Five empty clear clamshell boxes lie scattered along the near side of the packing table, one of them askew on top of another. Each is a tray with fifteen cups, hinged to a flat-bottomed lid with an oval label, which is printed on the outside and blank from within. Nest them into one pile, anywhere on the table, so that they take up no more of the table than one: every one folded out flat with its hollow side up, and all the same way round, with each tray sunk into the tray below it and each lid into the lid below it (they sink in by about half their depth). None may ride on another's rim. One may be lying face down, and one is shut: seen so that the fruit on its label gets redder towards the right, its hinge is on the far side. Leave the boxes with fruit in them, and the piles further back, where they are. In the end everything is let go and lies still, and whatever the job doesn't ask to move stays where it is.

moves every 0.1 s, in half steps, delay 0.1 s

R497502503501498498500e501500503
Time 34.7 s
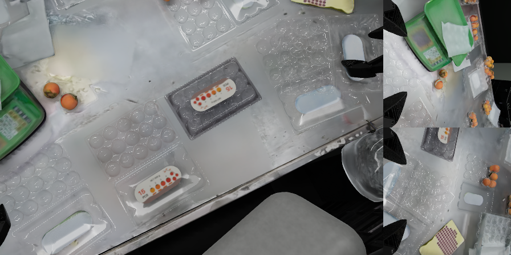C578 R590702339459582540571502570092e626677246 L386702253498557582600501502092e455692163

R488508508504490491500e502496505
R475518516507480481500e505494510
R459528523513470473500e507490515
R442534529517460468500e508486518
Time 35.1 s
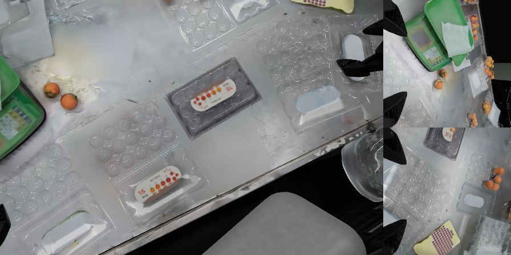C578 R587704341464584540564492576092e626676247 L386702253498557582600501502092e455692163

R421538528521452467500e511484521
R400544522525444469500e512480524
R378552507526438471500e512478524
R362558486526434478500e514476525
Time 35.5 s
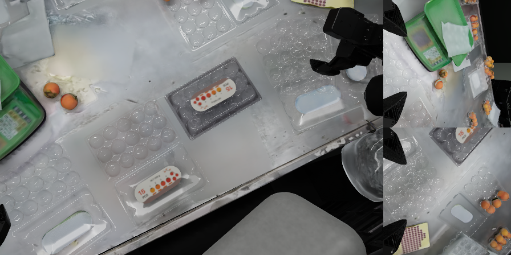C578 R569711348468584543529465589092e629673251 L386702253498557582600501502092e455692163

R347564457525432486500e515474523
R342570425524432494500e516472519
R346574388518432503500e517472517
R364574356509436510500e518470515
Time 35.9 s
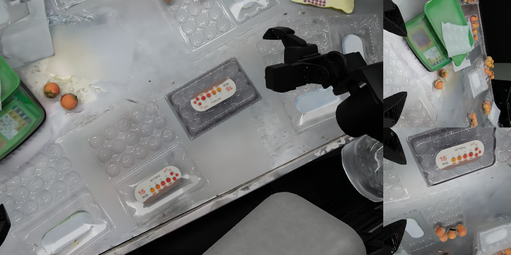C578 R538722338453578542483446582092e632668256 L386702253498557582600501502092e455692163

R387566335501442515500e518470513
R411554323495450519500e517470513
R437542322489458524500e518470509
R461530333487466523500e517472506
